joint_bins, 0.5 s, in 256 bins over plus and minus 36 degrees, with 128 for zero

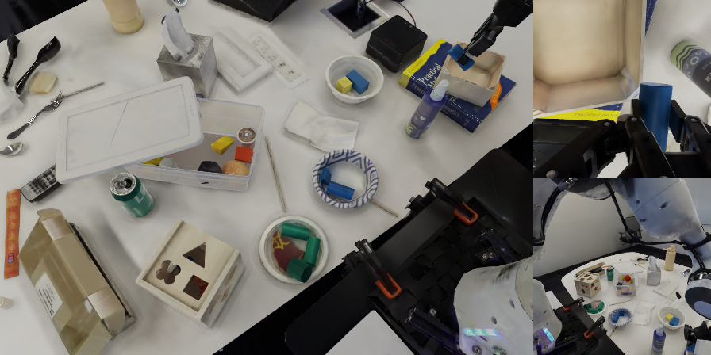R joints -47 39 -7 -108 30 134 -96, 384 -438 165, 13 29 -95, -34 91 24, 29. Camera 171 345 830, 35 -29 -89, -64 -77 0

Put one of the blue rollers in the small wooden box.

114 155 132 148 132 131 112 1
